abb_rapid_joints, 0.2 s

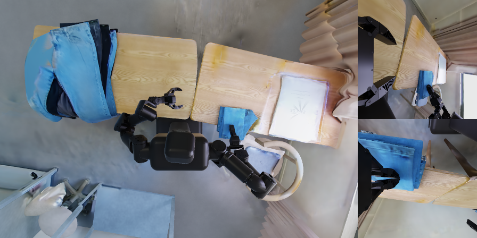R joints 130 -42 -38 -144 42 16 -33, 86 -389 56, 78 5 -62, 62 6 78, 0. L joints -17 33 -31 -147 6 70 -57, 302 -30 135, 6 -80 -59, -100 -7 0, 94. Camera 350 -2 1600, -13 0 -99, 0 -100 0
T_ROB_R: MoveAbsJ [130.4,-42.1,-37.5,-144.2,42.3,15.9,-33.3], vmax, fine, tool0;
T_ROB_R: g_MoveTo 0.0;
T_ROB_L: MoveAbsJ [-16.7,33.3,-30.6,-147.3,5.9,69.8,-57.1], vmax, fine, tool0;
T_ROB_L: g_MoveTo 94.4;

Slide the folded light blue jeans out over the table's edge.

T_ROB_R: MoveAbsJ [134.0,-38.5,-39.6,-145.5,42.2,13.0,-33.8], vmax, fine, tool0;
T_ROB_R: g_MoveTo 40.0;
